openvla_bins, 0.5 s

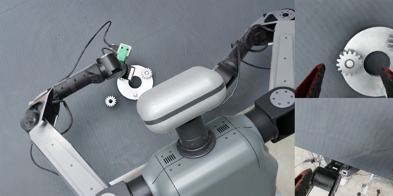R 180 32 1279, -20 40 89, 73 -55 41, 92. L -94 -99 1354, 8 -2 100, 94 33 -7, 63. Camera 1368, 0 -23 -97

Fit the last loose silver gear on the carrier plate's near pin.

128 128 128 128 128 128 255 97 206 117 129 128 128 177
